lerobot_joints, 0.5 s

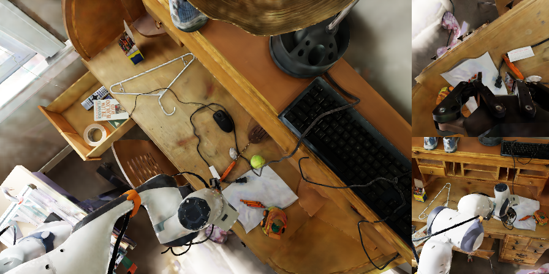R joints -31 29 -7 -110 -11 151 20, 530 -425 300, 6 -25 -97, 73 68 -13, 46. Camera 627 -287 1091, 7 5 -100, 58 -81 0
{"j1.pos": -30.6, "j2.pos": 29.1, "j3.pos": -6.8, "j4.pos": -110.3, "j5.pos": -11.4, "j6.pos": 151.0, "j7.pos": 19.6, "grip.pos": 55}

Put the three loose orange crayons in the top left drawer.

{"j1.pos": -42.0, "j2.pos": 50.4, "j3.pos": -2.4, "j4.pos": -76.3, "j5.pos": -1.2, "j6.pos": 136.5, "j7.pos": 16.8, "grip.pos": 56}
